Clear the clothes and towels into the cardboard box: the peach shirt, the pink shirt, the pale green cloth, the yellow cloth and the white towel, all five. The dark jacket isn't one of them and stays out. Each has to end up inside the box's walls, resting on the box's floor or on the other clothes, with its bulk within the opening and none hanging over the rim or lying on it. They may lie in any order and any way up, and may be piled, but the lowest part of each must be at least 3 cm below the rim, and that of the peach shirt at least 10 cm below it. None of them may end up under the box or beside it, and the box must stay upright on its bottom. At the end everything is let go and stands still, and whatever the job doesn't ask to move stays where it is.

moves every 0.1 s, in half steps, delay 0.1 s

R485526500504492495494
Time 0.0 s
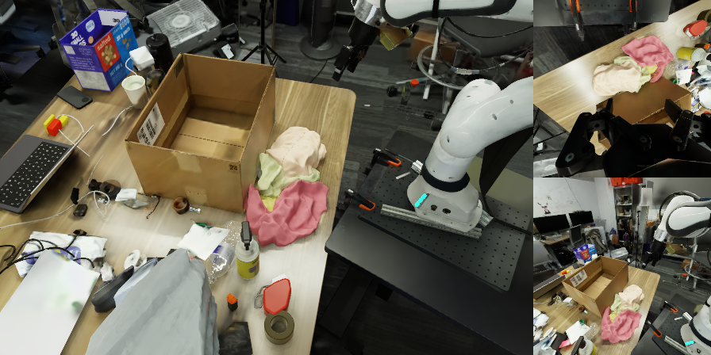C551 R552684487472595488443473423089e666608424

R470552497507484492494
R459566498510480488494
R449580502512476487493
R446584505513474485493
R448580505513474485494
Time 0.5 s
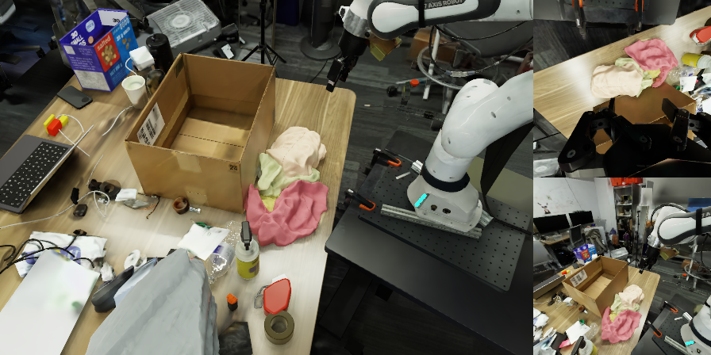C551 R547693486477597488448478418079e660604428

R448580507513472485494
R443580508513472485494
R445572511512472487494
R441572509512472487493
R438572511512472487493
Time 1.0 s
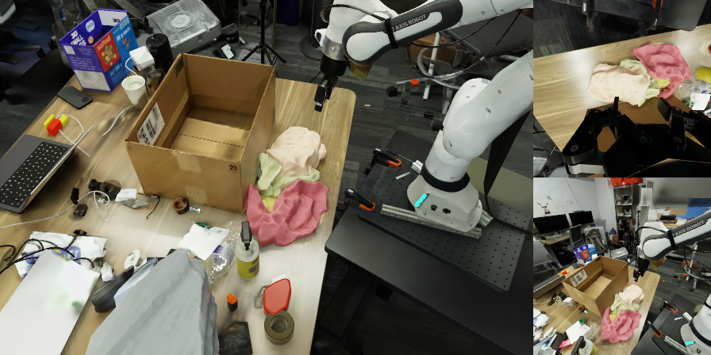C551 R540709485487599492459488409069e645598437

R441568509512474487495
R451548510509480490500
R455540510507482492494
R459532511506484493494
R464528510507486496495
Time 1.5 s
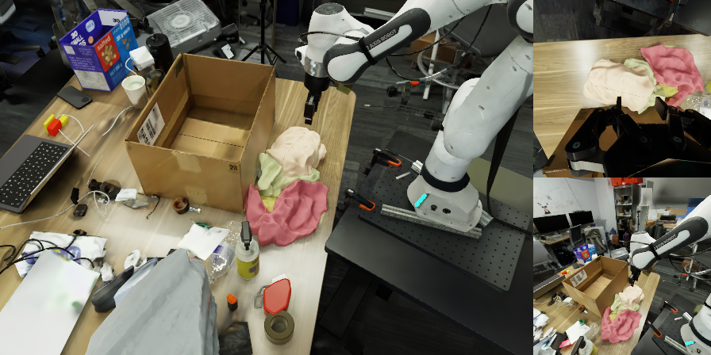C551 R533720484496600496470495405059e630596443

R466526509507486496500
R470522508505488497500
R471518506505490497500
R473514507505490497500
R475512507505490497500
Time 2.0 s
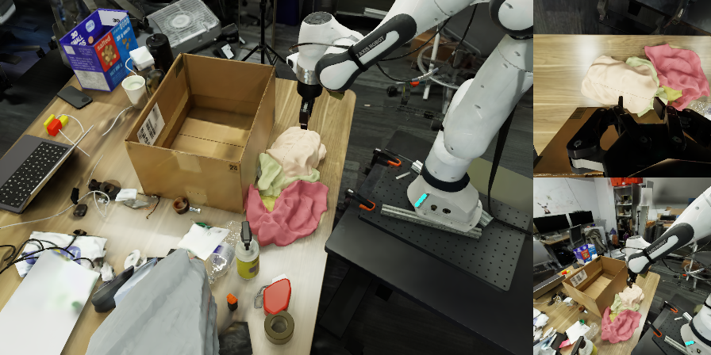C551 R530725485499600498475498403056e623597446

R475512507504490499500
R475510507504492499500
R479506506504494499500
R481502507504494501500
R483498507
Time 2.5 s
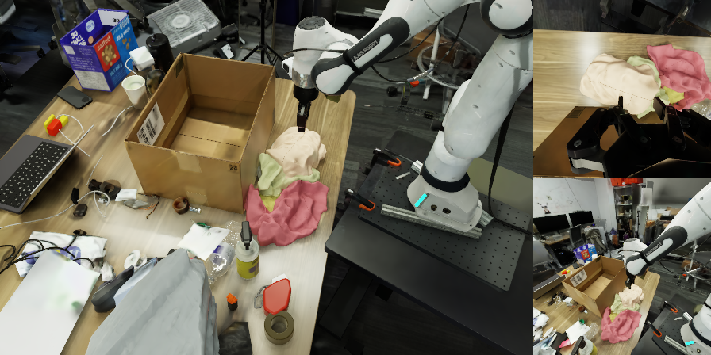C551 R528728485501600499478499402056e619597448

R486496506
R488496507
R488496507
R488496505
R493498502
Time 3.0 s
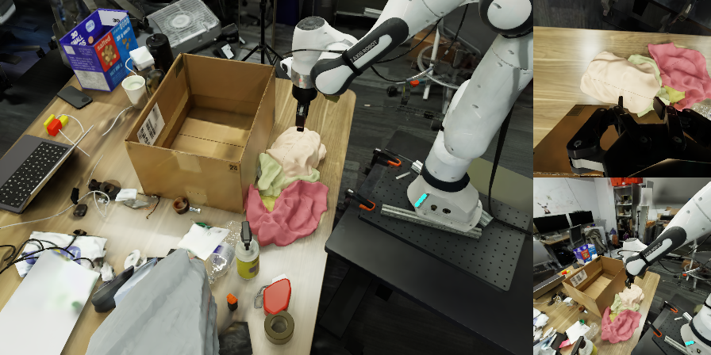C551 R527728485500600500479500402056e619597448

R496500501
hold
hold
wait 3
R500528500
R500558500
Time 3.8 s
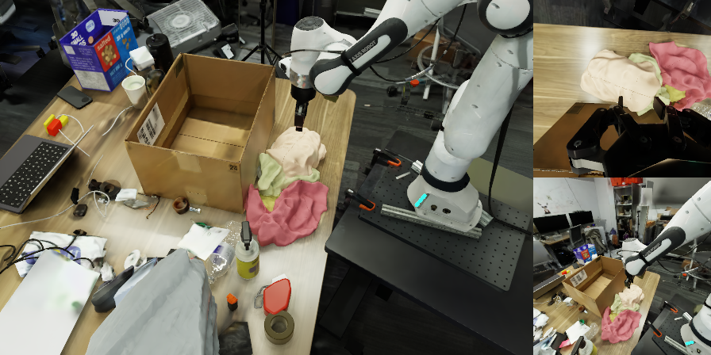C551 R526728485500600500480500402056e617597448

R502586499
R507580496
R507586496
R507586498
R507594498
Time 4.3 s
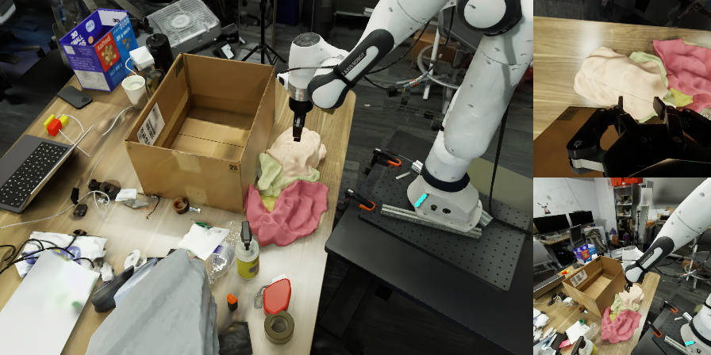C551 R525740485500600500482500402056e609599452

R509576498
R510572501
R510568503
R509554505501506498500
R508542507501508498500
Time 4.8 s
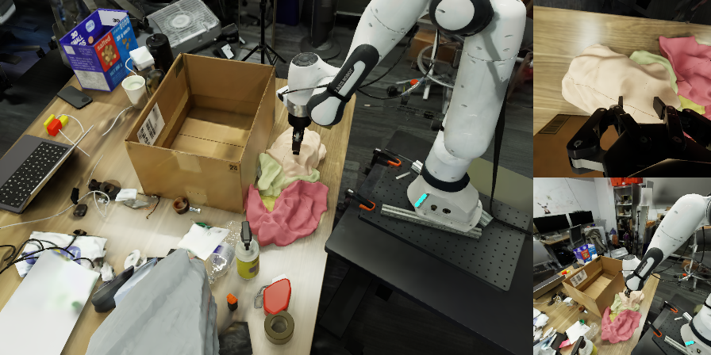C551 R525755484500600500484500401056e598604457

R506524508501508498460
R504512507500508500460
R507506506500508500460
R507506504501508498460
R509508505501508498465
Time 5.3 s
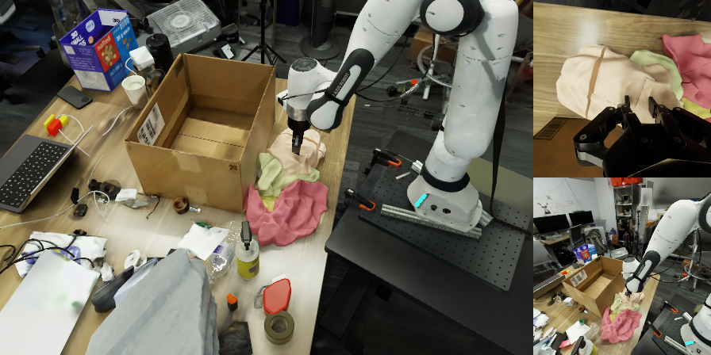C551 R525758484500600500484500401031e595605459

R511508503501508498474
R514510502501508498484
R514510502501508498487
R514510502501506498487
R514510502501504498487
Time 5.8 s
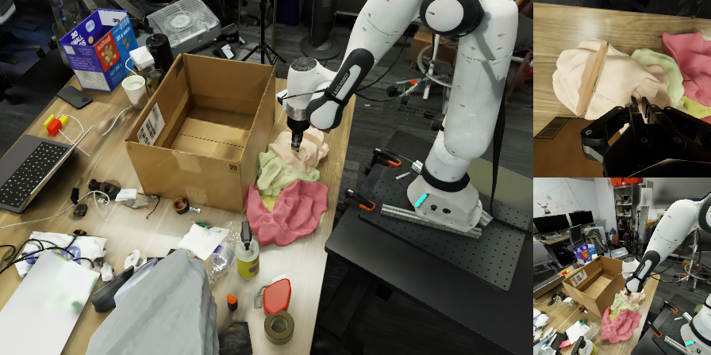C551 R524758485499600500482500402014e595605459

R514508502
R513508500
R513508500
R511508499
R511486499
R511464497
R511418497
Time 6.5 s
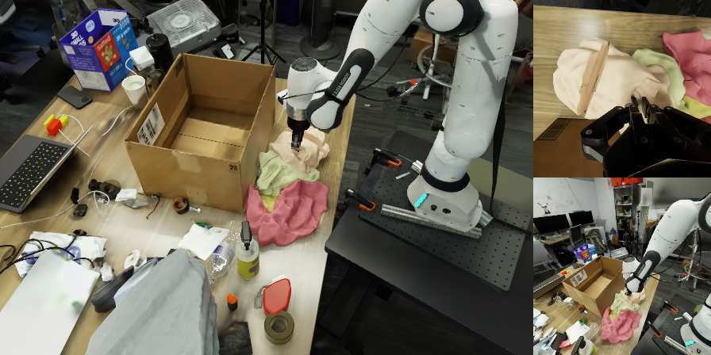C551 R525758485499600500480500402014e596605458

R513374498
R511334497
R508356494
R507348490
R508344486
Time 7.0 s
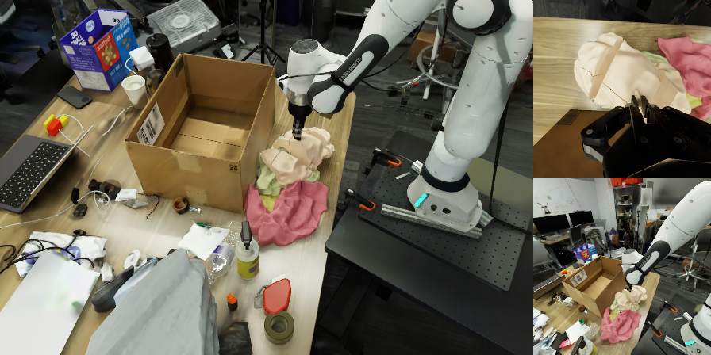C551 R525742487501600502480502402012e607600453

R505332483
R502364480493498502490
R501404477493496502490
R502444473493494502490
R500468473494492500490
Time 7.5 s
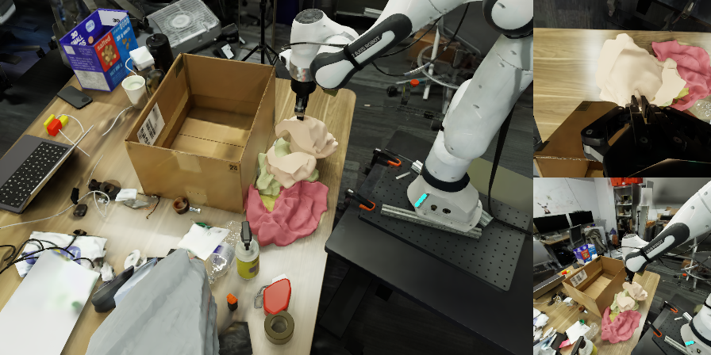C551 R526722488501600503478503403012e621597447

R499474475492492500490
R499474475492494500490
R498474480493494502490
R495476488
R497482495
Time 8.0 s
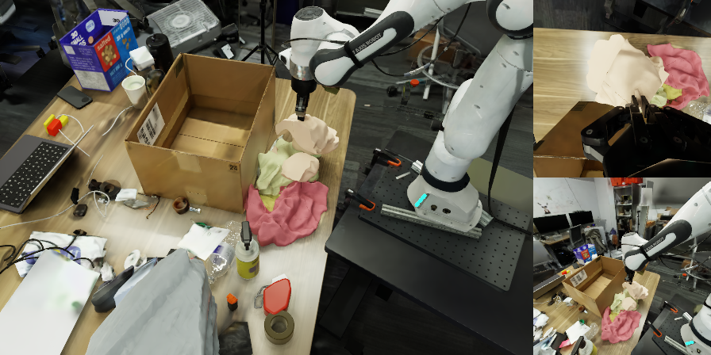C551 R526720485501600500480500402012e622597446

R501492498
hold
R500504500
R500506500
R499506502
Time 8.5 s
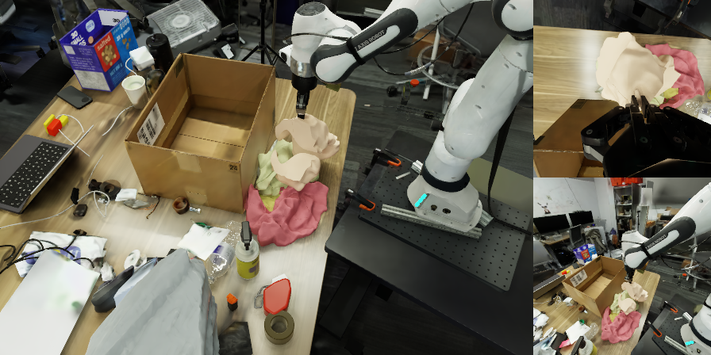C551 R526718485500600500481500402012e624596445

R499506502
R499506502
R499506502
R499506502
R499506502
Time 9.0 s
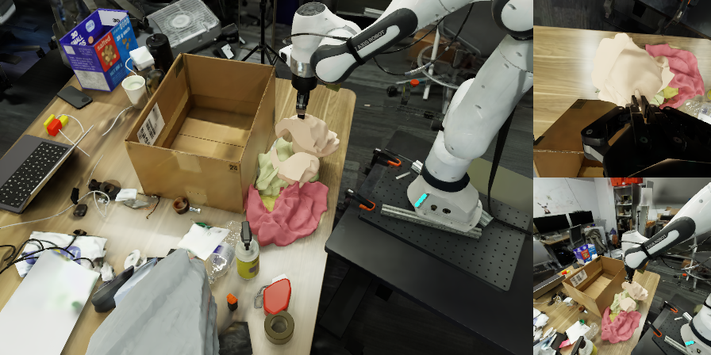C551 R526718485500600499481499402012e624596445

R499504502
hold
hold
hold
hold
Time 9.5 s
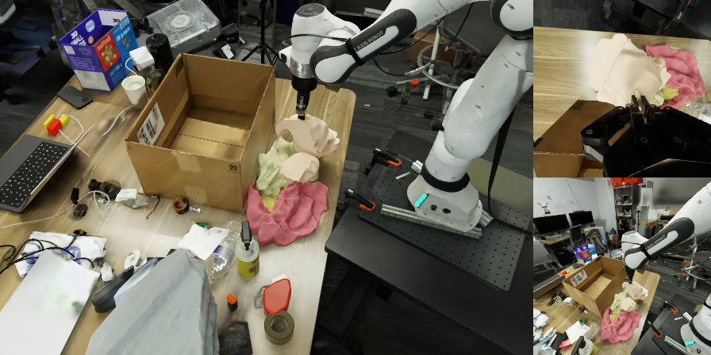C551 R526719485501600499481499402012e623596446

hold
hold
hold
hold
hold
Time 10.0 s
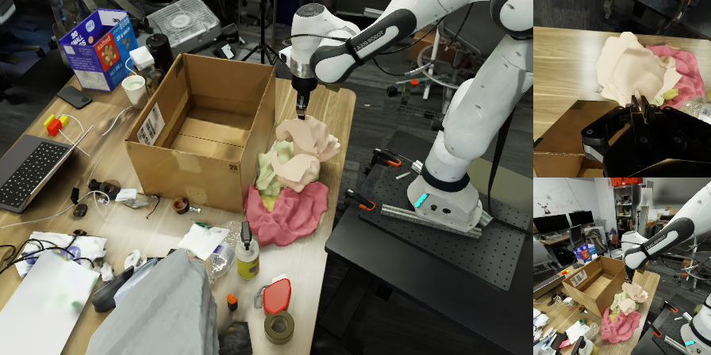C551 R526719485501600499481499402012e623596446

hold
hold
hold
hold
hold
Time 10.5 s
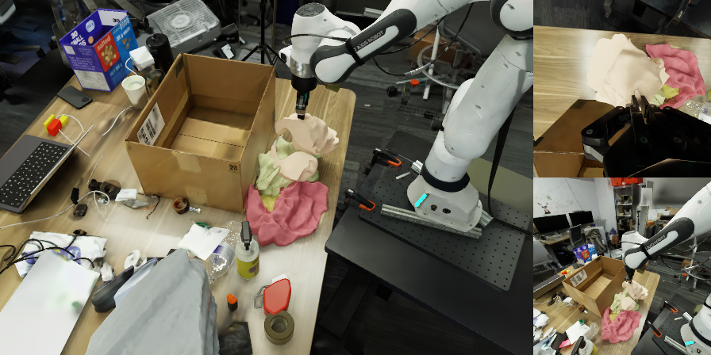C551 R526719485500600499481499402012e623596446

hold
hold
hold
hold
hold
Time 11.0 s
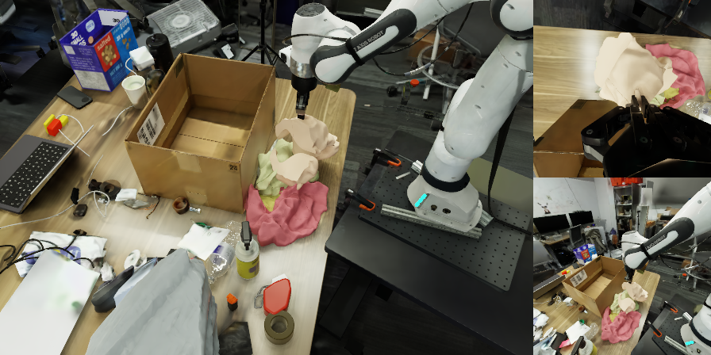C551 R526719485500600499481499402011e623596446

hold
hold
hold
hold
hold
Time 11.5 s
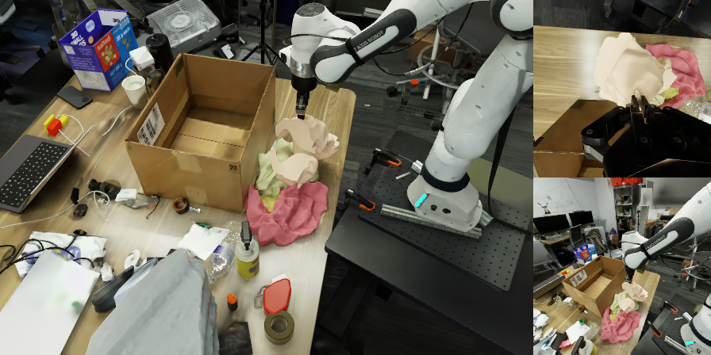C551 R526719485500600499481499402011e623596446

hold
hold
R500452500
R500404500
R502358499
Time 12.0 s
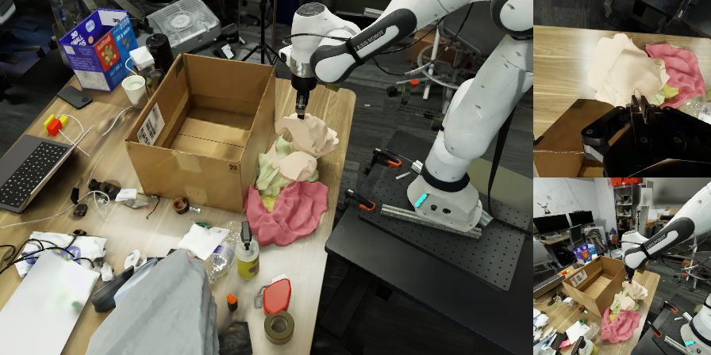C551 R526717485500600500481500402011e624596445

R506328495
R511318493
R511322491
R510328488
R508332488
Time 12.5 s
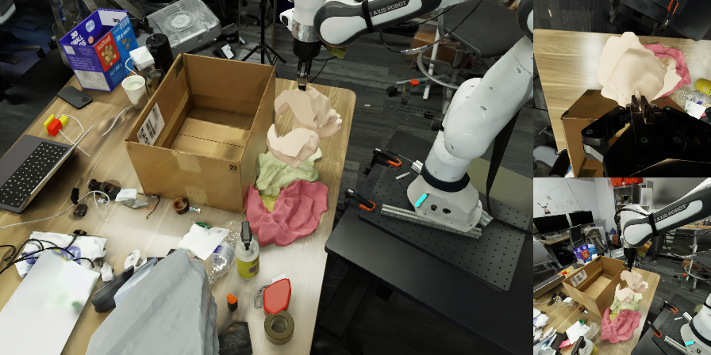C551 R525689486498600501480501402011e634596441

R496336493
R486338498497498495490
R451362517499494498490
R421384535498490499490
R403430546498488499490
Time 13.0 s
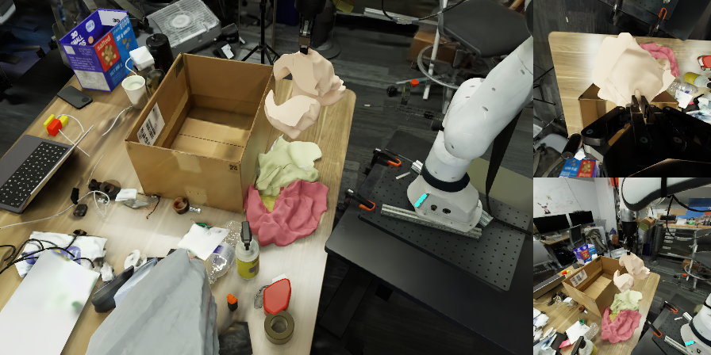C551 R523659488496600503480502402011e636597440

R395468552499488498490
R398492553497488497490
R422498543497490497490
R422494543498490499490
R420490545499490502490
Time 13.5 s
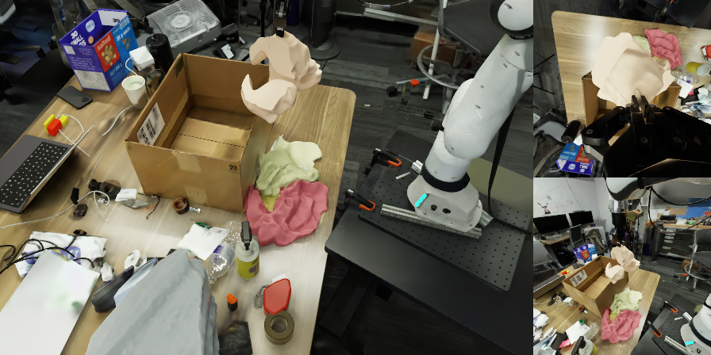C551 R507654496493600503485502401011e621597447

R412486549501490504490
R425490540501490502490
R420492543501490502490
R415494546501490504490
R405492551501490504490
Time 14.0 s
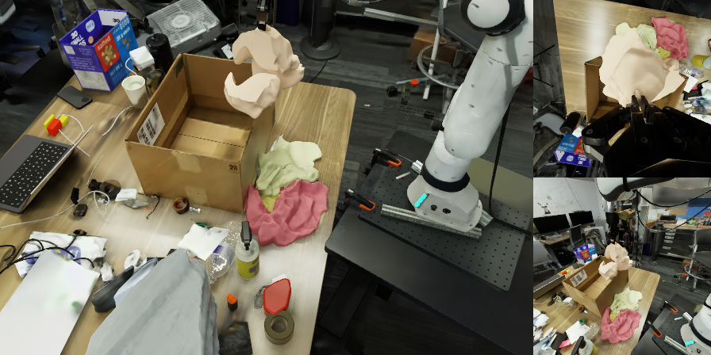C551 R495653502491600503490502401011e610599452

R422494545501490504490
R417496546501490504490
R413496547501490504490
R405492551500490506490
R421494541501490504490
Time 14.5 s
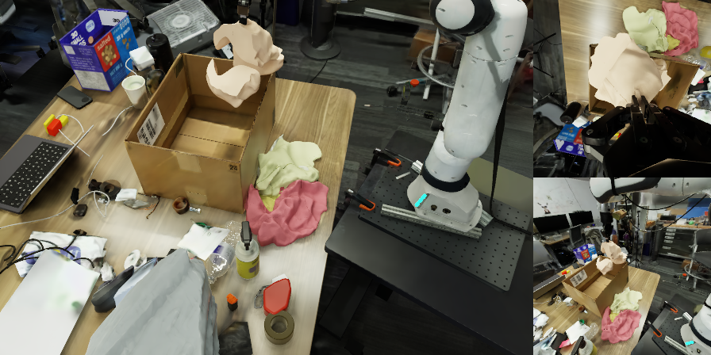C551 R481653510487599505494504400011e598604458

R420498543499490504490
R416502542499488504490
R411504546498488506490
R428504537499490504490
R434522532498490501490
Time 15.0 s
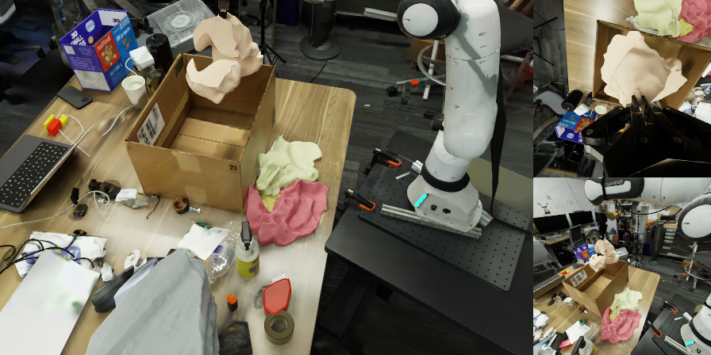C551 R467654518482598506498506400011e586612464

R437538529498490501490
R433552530498490501490
R448542522498492501490
R457554516498494501490
R467564511
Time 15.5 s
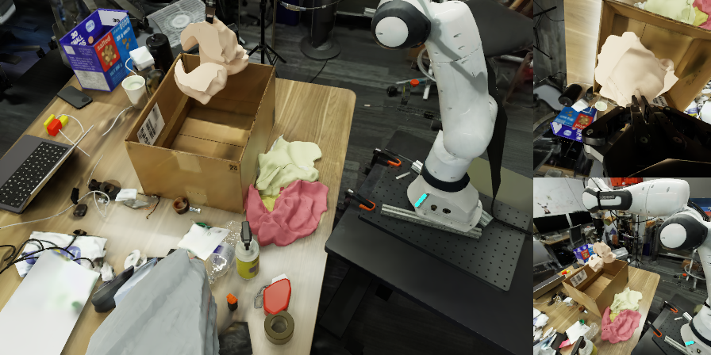C551 R457662524481598506501506400011e576621469

R470576508
R480564504
R485572500
R490578497
R493588496
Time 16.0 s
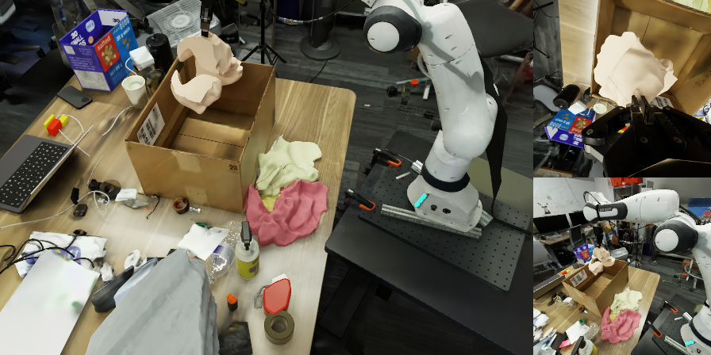C551 R452675526480598506501506400011e573625470

R497572495
R499576496
R497578495
R497588495
R497572495
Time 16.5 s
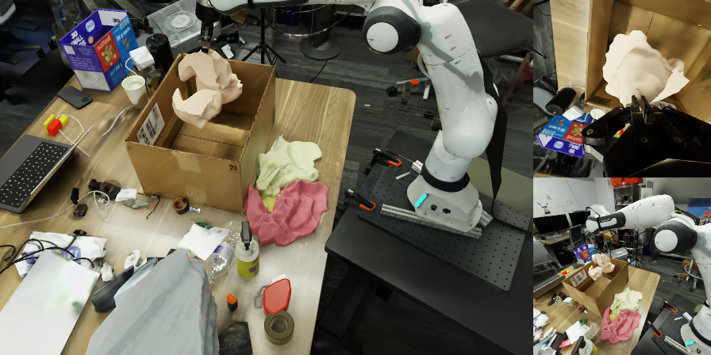C551 R451690526480598506501506400011e573626471

R497576495
R495580496
R493588496
R495574496
R493576496
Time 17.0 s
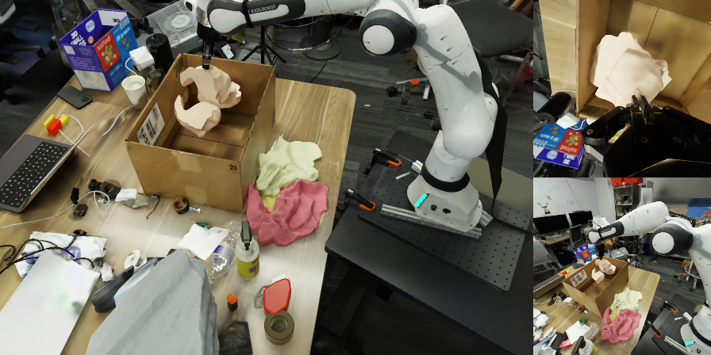C551 R450705527480598506501506400010e571628472

R493580496
R493584496
R493572496
R493566496
R492556498
